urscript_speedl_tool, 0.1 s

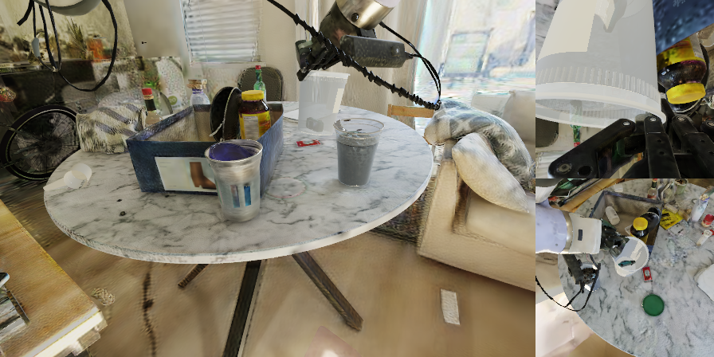R 74 84 656, -46 65 60, -85 -13 -51, 7. Camera 286, -3 46 89, 100 6 0

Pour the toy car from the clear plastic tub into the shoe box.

speedl(in_tool([0.000, 0.000, 0.000, 0.00, 0.00, 0.00]), a=5)
rq_move(255)
